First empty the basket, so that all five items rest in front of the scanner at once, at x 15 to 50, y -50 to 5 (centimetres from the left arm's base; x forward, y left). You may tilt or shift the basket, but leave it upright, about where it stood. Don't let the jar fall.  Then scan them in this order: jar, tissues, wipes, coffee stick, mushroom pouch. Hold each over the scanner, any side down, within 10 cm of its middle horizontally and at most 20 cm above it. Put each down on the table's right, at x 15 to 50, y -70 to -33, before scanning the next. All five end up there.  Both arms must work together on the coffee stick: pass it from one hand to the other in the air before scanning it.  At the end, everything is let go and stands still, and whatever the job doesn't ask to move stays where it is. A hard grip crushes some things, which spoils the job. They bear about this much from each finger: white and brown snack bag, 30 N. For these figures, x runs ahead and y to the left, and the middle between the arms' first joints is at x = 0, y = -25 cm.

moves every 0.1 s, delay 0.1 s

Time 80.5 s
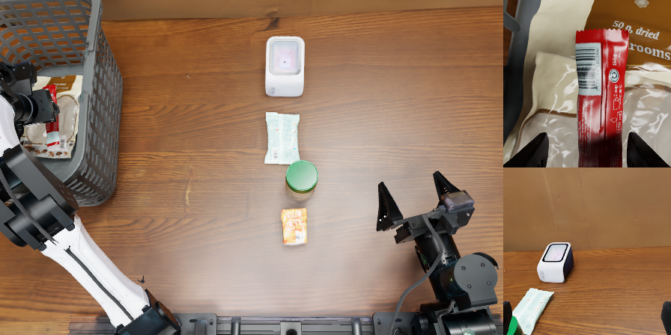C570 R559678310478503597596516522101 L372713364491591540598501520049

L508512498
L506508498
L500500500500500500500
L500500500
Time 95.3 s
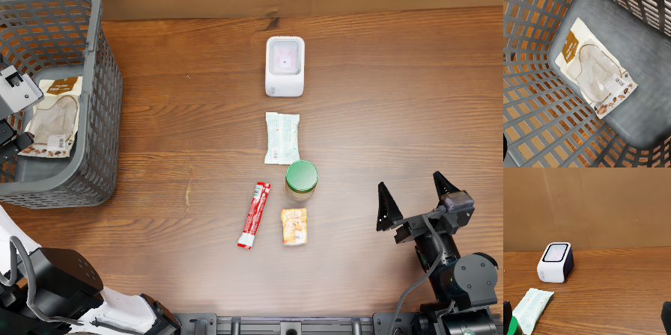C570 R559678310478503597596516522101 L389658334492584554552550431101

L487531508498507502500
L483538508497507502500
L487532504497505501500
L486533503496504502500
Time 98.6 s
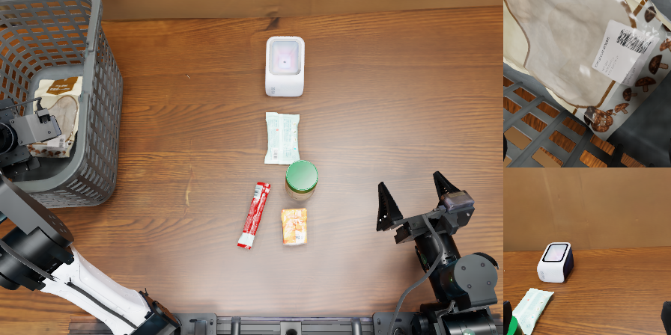C570 R559678310478503597596516522101 L368704343486590541532543416101

L501498502
L500498501
hold
hold
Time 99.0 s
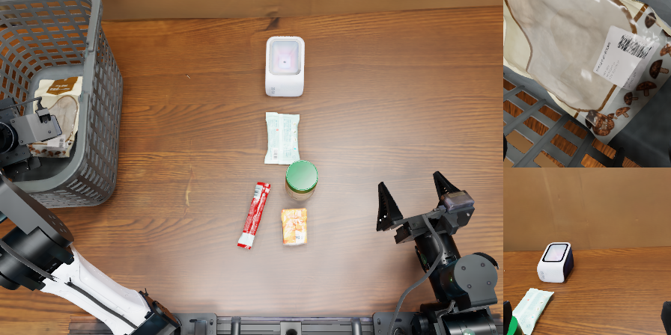C570 R559678310478503597596516522101 L369704343487590542531544416101

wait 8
L499502501
L499505501
L499508501500500501500
L501512499
L503516497
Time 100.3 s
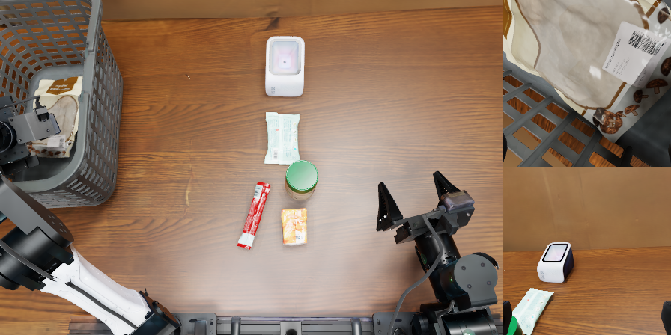C570 R559678310478503597596516522101 L367703344485588544530547417101

L504520495496501498500
L506523493495501498500
L506523493495501498500
L506522493496500498500
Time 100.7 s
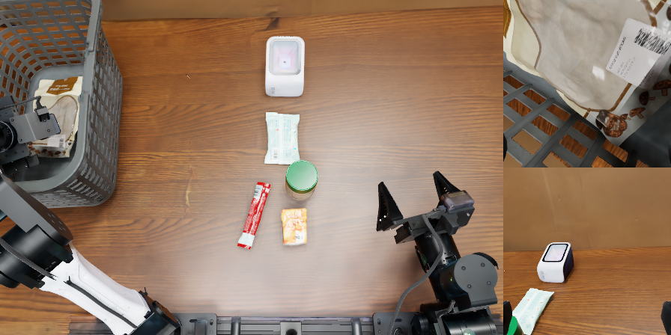C570 R559678310478503597596516522101 L367705345485588544530547417101

L505523493496500498500
L506524493496500498500
L506524492496500498500
L506524492496500498500
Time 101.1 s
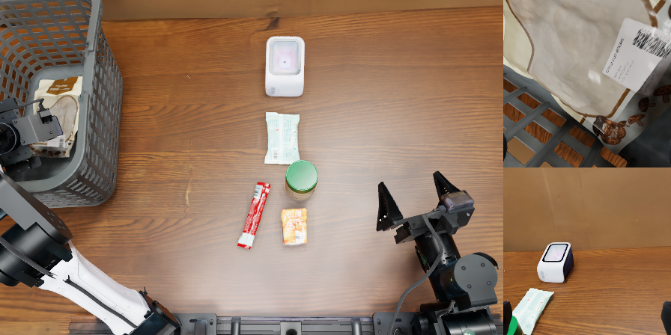C570 R559678310478503597596516522101 L366708345485588545529547417101

L506523492496500498500
L506524492495500498500
L506524492495500498500
L506523492496500498500
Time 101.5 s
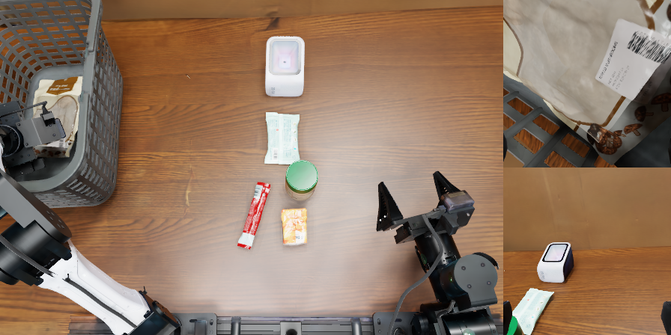C570 R559678310478503597596516522101 L366710345485588544529547417101

L506523492496500498500
L507523491496500498500
L506524491496500498500
L507524491495500498500
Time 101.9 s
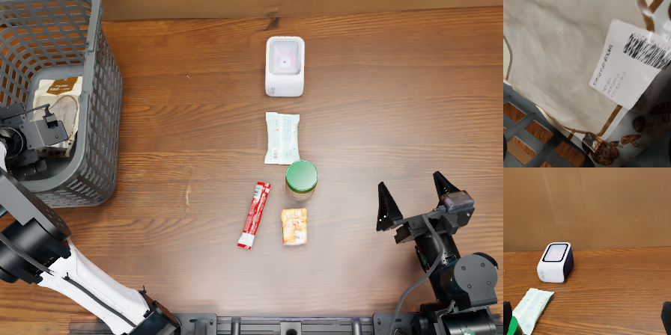C570 R559678310478503597596516522101 L366713346485588545529547417101

L506524491495500498500
L506523491496500498500
L506522491496500498500
L507519491496499498500
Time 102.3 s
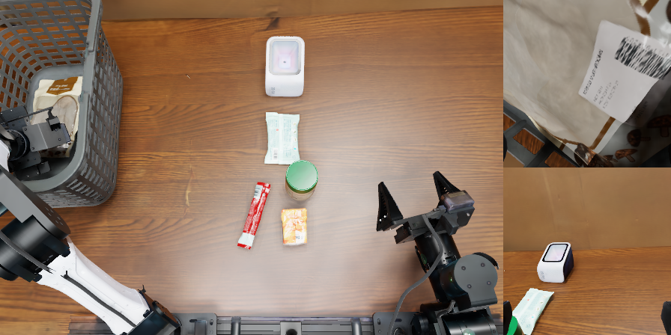C570 R559678310478503597596516522101 L366716346485588544529547417101

L506517491496499498500
L500500500500500500500
hold
hold
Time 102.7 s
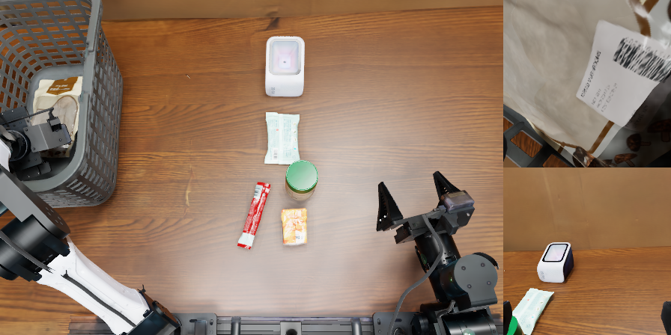C570 R559678310478503597596516522101 L366717346485588545529547417101

hold
L503501505
L505501510
L508501515499500499500
L509503516498499498500
L513504518497499498500
L514504518497498498500
